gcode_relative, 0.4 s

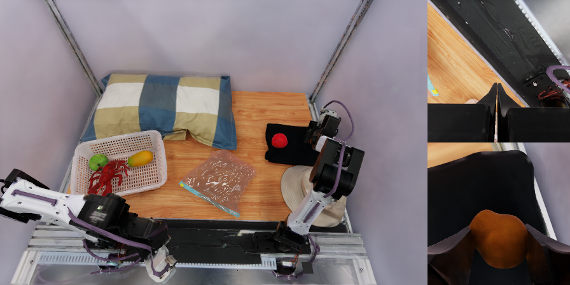R 438 -513 59, 69 -33 -64, -33 -94 12, 55. L -25 106 201, -10 -38 -92, -72 66 -20, 0. Camera -149 -38 919, 54 -1 -84, 2 -100 2

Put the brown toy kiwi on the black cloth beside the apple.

T1 G91 G1 X0.3 Y0.4 Z-0.2 A0.0 B0.1 C0.0 S77.7
